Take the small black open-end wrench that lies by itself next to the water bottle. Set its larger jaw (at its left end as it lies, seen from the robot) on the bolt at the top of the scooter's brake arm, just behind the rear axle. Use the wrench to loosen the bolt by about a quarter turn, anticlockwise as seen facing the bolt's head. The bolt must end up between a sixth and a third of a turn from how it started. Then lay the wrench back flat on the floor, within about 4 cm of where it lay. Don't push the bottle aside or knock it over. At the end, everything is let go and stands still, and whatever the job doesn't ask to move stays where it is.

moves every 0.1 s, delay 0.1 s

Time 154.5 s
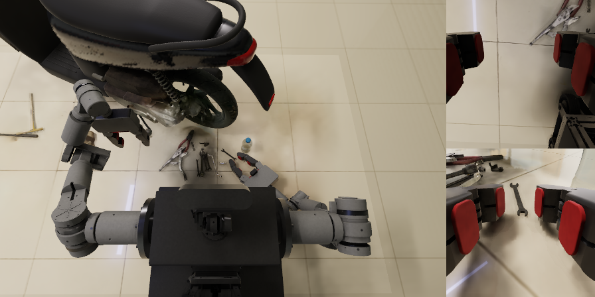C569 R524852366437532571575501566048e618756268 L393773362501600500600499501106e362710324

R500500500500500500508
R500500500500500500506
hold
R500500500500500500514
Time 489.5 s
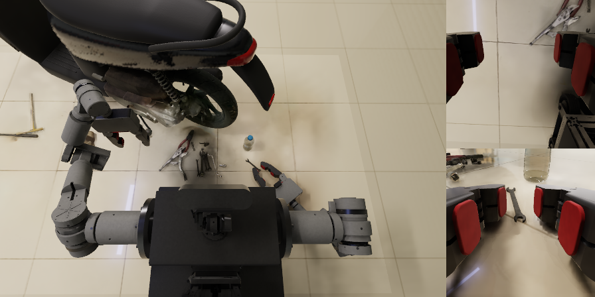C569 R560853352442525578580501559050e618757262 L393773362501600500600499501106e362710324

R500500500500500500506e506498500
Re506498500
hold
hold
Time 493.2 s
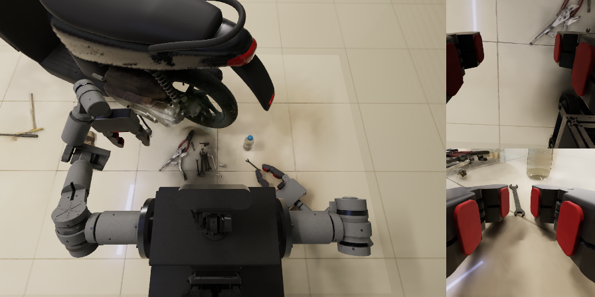C569 R563852348439529574577500563049e631752267 L393773362501600500600499501106e362710324

hold
R500500500500500500508
R500500500500500500505
hold
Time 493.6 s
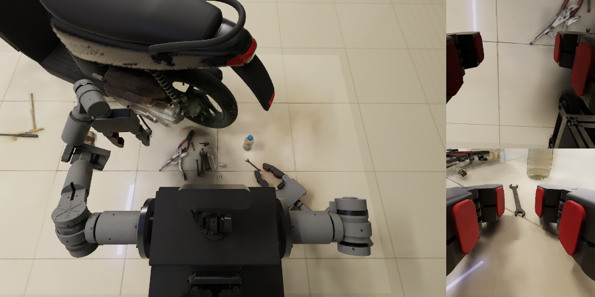C569 R563852348439529574577500563045e631752267 L393773362501600500600499501106e362710324

R500500500500500500514
hold
hold
R501500500500500500514
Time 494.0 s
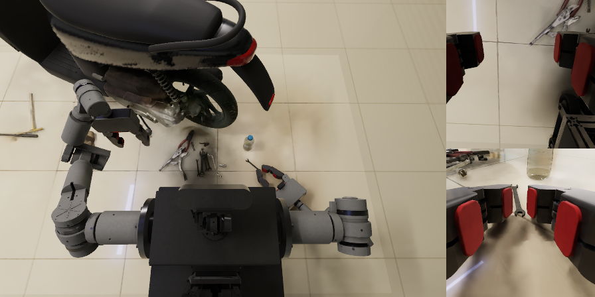C569 R563852348439529574577500563043e631752267 L393773362501600500600499501106e362710324

hold
R500500499500500500505
R500500500500500500513
hold
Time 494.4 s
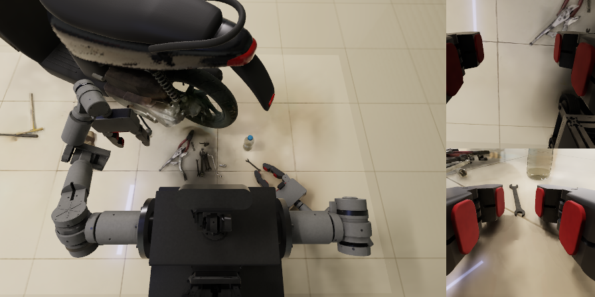C569 R563852348439529574577500564049e631752267 L393773362501600500600499501106e362710324

R500500500500500500509
R500500500500500500505
hold
R500500500500500500514
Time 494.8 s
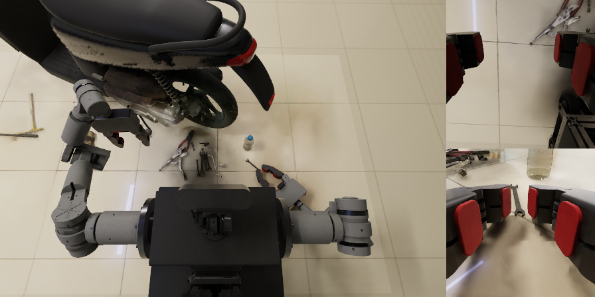C569 R563852348439529574577500564045e631752267 L393773362501600500600499501106e362710324

hold
hold
R500500500500500500514
hold
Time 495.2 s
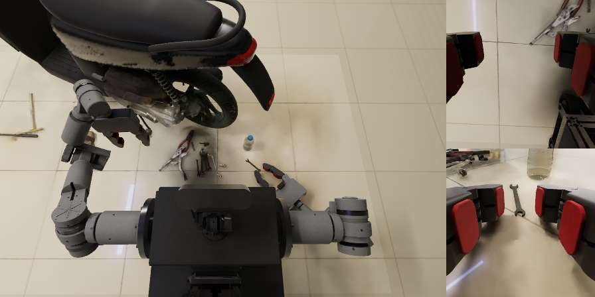C569 R563852348439529574577500564052e631752267 L393773362501600500600499501106e362710324

R500500500500500500506
R500500500500500500512
hold
R500500500500500500513
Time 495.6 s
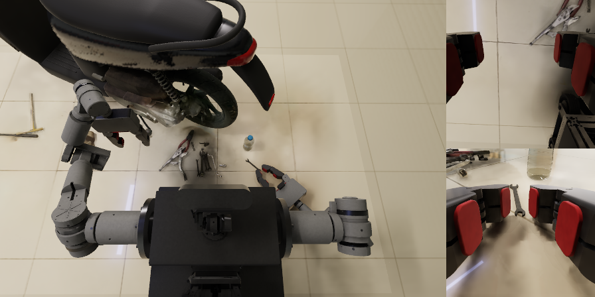C569 R563852348439529574577500564046e631752267 L393773362501600500600499501106e362710324

hold
hold
R500500500500500500513
hold
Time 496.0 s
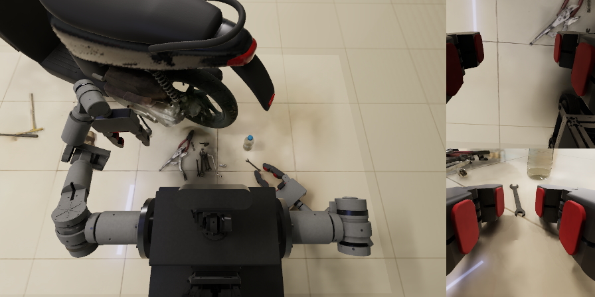C569 R563852348439529574577500564054e631752267 L393773362501600500600499501106e362710324

hold
R500500500500500500517
hold
R500500500500500500507
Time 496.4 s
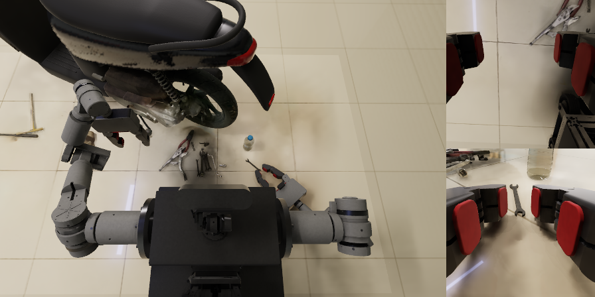C569 R563852348439529574577500564047e631752267 L393773362501600500600499501106e362710324

R500500500500500500507
hold
R500500500500500500512
hold
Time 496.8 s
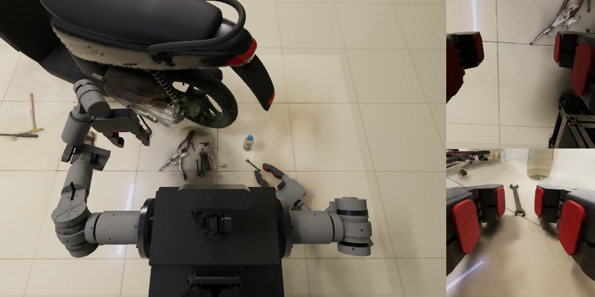C569 R563852348439529574577500564054e631752267 L393773362501600500600499501106e362710324

hold
R500500500500500500514
hold
hold
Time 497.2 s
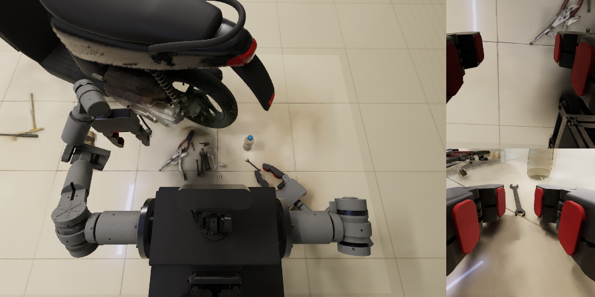C569 R563852348439529574577500564044e631752267 L393773362501600500600499501106e362710324

R500500500500500500517
hold
R500500500500500500506
R500500500500500500510
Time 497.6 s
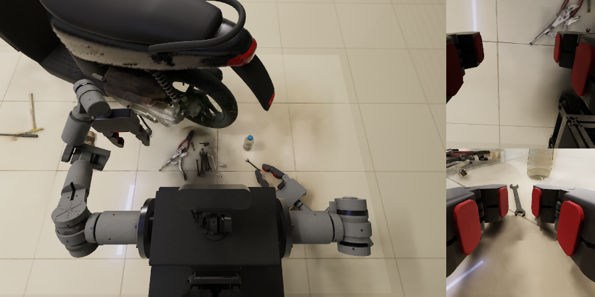C569 R563852348439529574577500564050e631752267 L393773362501600500600499501106e362710324

hold
R500500500500500500513
hold
hold
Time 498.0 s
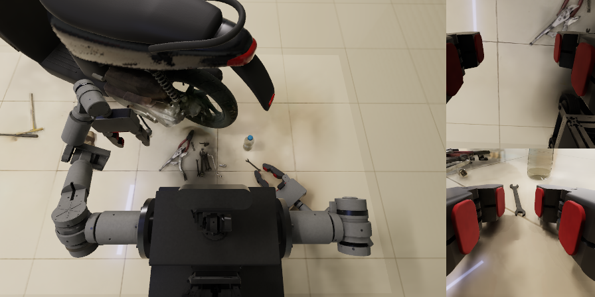C569 R563852348439529574577500564043e631752267 L393773362501600500600499501106e362710324

R500500500500500500514
hold
hold
R500500500500500500515
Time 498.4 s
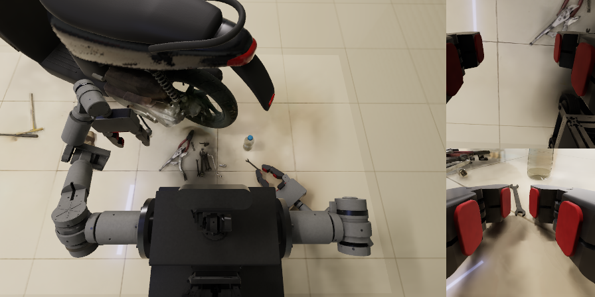C569 R563852348439529574577500564047e631752267 L393773362501600500600499501106e362710324

hold
R500500500500500500508
R500500500500500500506
hold
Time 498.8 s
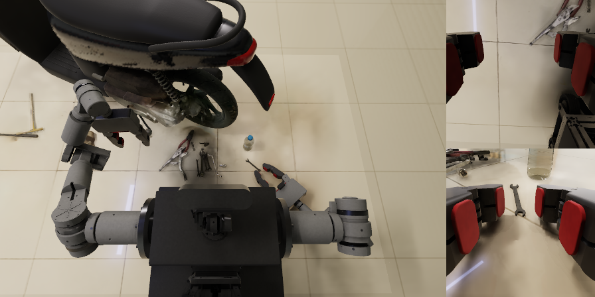C569 R563852348439529574577500564044e631752267 L393773362501600500600499501106e362710324

R500500500500500500516
hold
hold
R500500500500500500516
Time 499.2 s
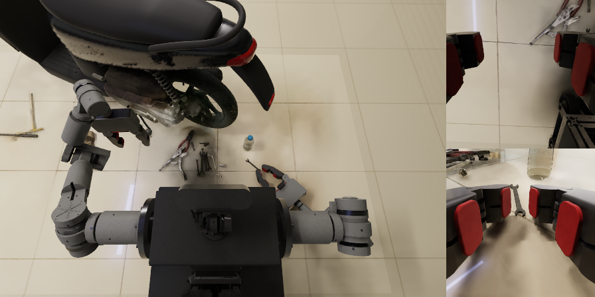C569 R563852348439529574577500564046e631752267 L393773362501600500600499501106e362710324

hold
R500500500500500500506
R500500500500500500510
hold
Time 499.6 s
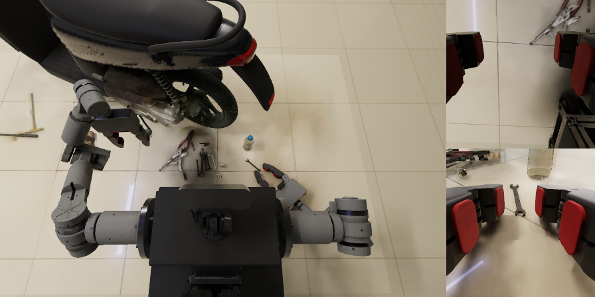C569 R563852348439529574577500564047e631752267 L393773362501600500600499501106e362710324

R500500500500500500512
hold
hold
R500500500500500500514
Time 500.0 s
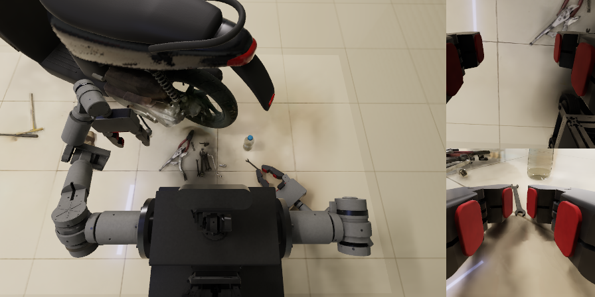C569 R563852348439529574577500564043e631752267 L393773362501600500600499501106e362710324

hold
R500500500500500500508
R500500500500500500516
hold
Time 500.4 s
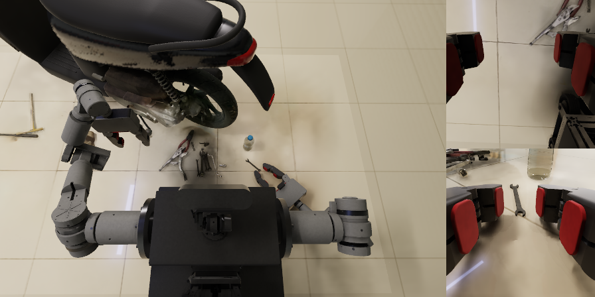C569 R563852348439529574577500564049e631752267 L393773362501600500600499501106e362710324

R500500500500500500513
hold
hold
R500500500500500500514
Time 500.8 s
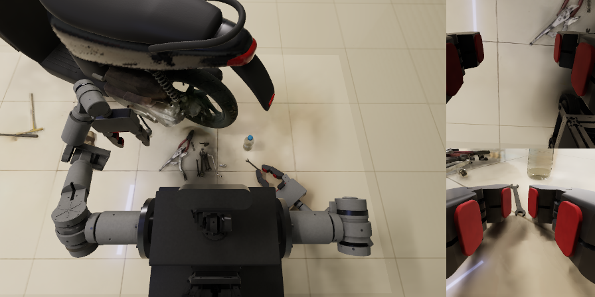C569 R563852348439529574577500564047e631752267 L393773362501600500600499501106e362710324

hold
hold
R500500500500500500515
hold
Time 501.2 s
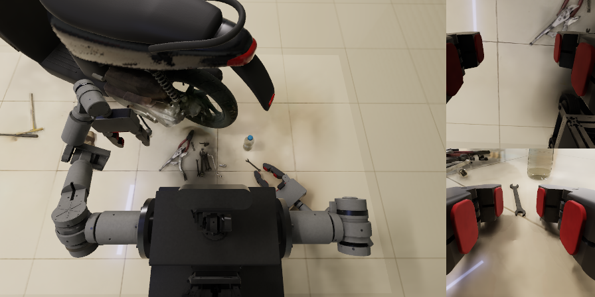C569 R563852348439529574577500564053e631752267 L393773362501600500600499501106e362710324

R500500500500500500509
R500500500500500500506
hold
R500500500500500500515
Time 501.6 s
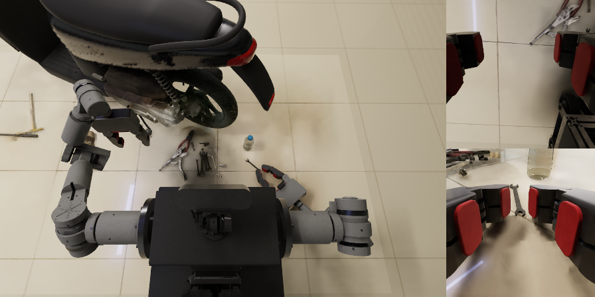C569 R563852348439529574577500564047e631752267 L393773362501600500600499501106e362710324

hold
hold
R500500500500500500515
hold
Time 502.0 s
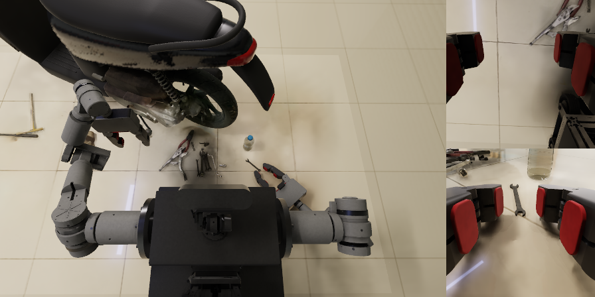C569 R563852348439529574577500564056e631752267 L393773362501600500600499501106e362710324

R500500500500500500505
R500500500500500500513
hold
R500500500500500500509
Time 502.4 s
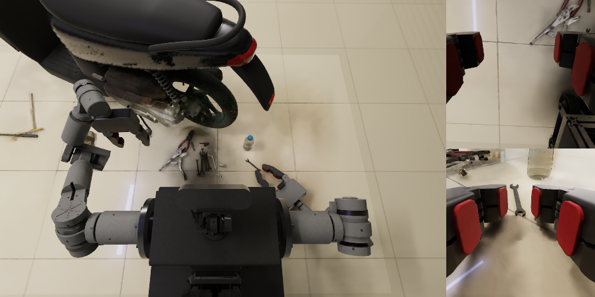C569 R563852348439529574577500564049e631752267 L393773362501600500600499501106e362710324

R500500500500500500506
hold
R500500500500500500515
hold
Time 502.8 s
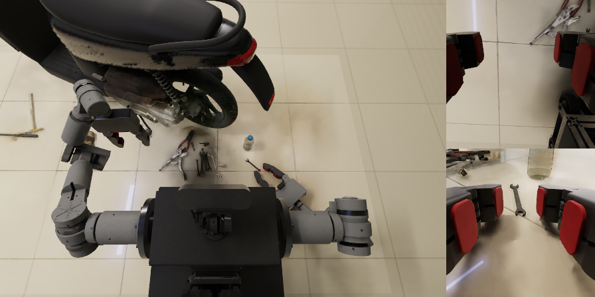C569 R563852348439529574577500564058e631752267 L393773362501600500600499501106e362710324

hold
R500500500500500500517
hold
R500500500500500500507
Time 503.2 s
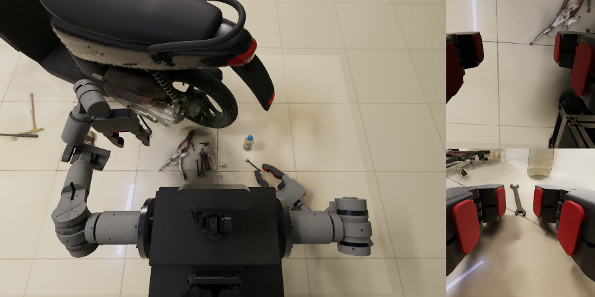C569 R563852348439529574577500564048e631752267 L393773362501600500600499501106e362710324

R500500500500500500512
hold
R500500500500500500514
hold
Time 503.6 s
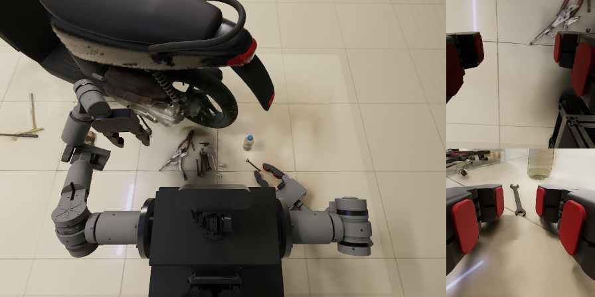C569 R563852348439529574577500564058e631752267 L393773362501600500600499501106e362710324

hold
R500500500500500500514
hold
hold
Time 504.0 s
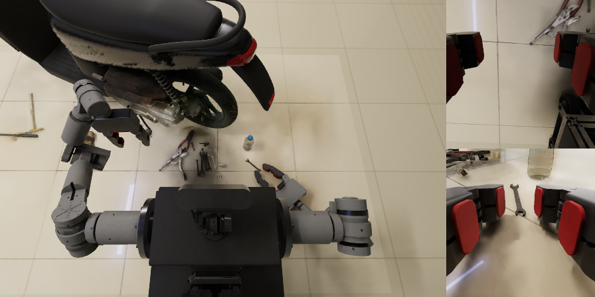C569 R563852348439529574577500564048e631752267 L393773362501600500600499501106e362710324

R500500500500500500513
hold
R500500500500500500508
R500500500500500500506
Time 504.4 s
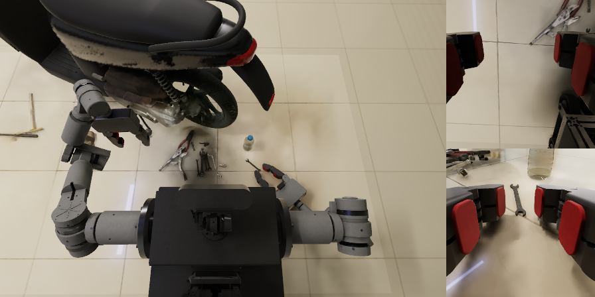C569 R563852348439529574577500564056e631752267 L393773362501600500600499501106e362710324

hold
R500500500500500500514
hold
hold
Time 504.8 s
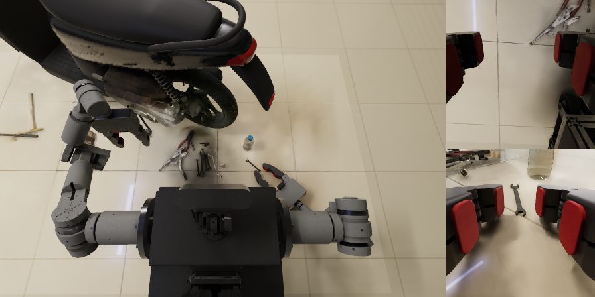C569 R563852348439529574577500564045e631752267 L393773362501600500600499501106e362710324

R500500500500500500515
hold
R500500500500500500505
R500500500500500500513
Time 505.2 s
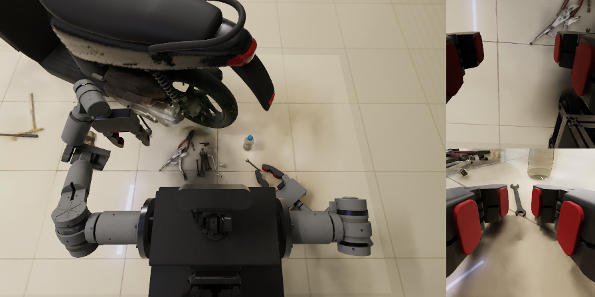C569 R563852348439529574577500564052e631752267 L393773362501600500600499501106e362710324

hold
R501500500500500500509
R500500500500500500505
hold
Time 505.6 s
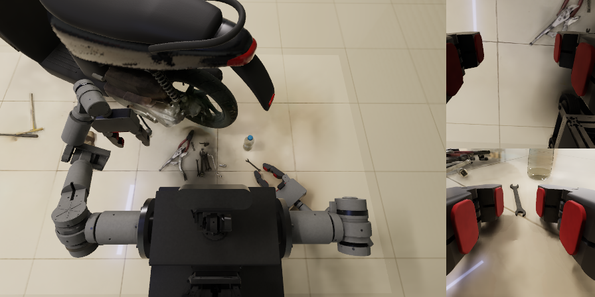C569 R563852348439529574577500564047e631752267 L393773362501600500600499501106e362710324

R500500500500500500515
hold
hold
R500500500500500500517
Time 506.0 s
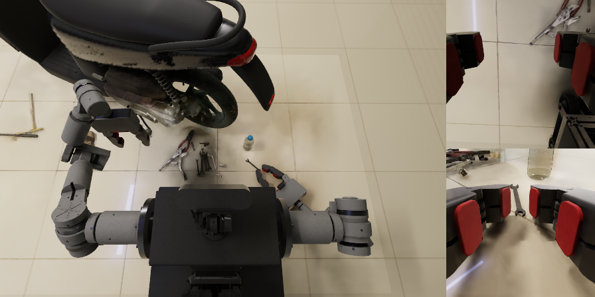C569 R563852348439529574577500564048e631752267 L393773362501600500600499501106e362710324

hold
R500500500500500500507
R500500500500500500512
hold
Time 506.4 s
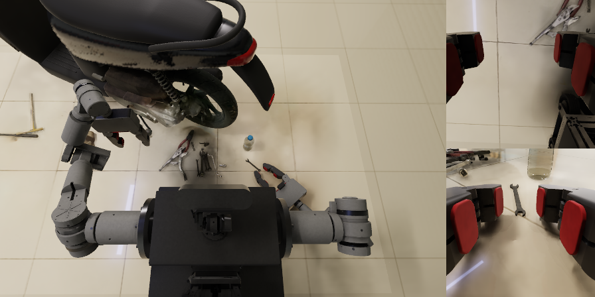C569 R563852348439529574577500564050e631752267 L393773362501600500600499501106e362710324

R500500500500500500513
hold
hold
R500500500500500500513
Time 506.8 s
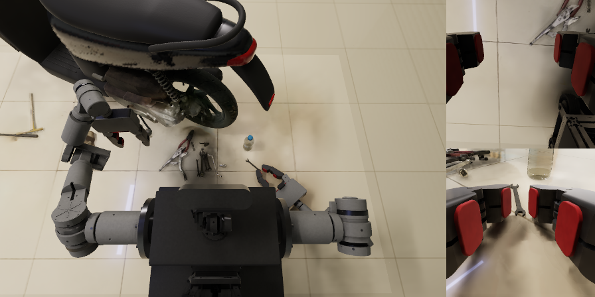C569 R563852348439529574577500564047e631752267 L393773362501600500600499501106e362710324

hold
hold
R500500500500500500516
hold
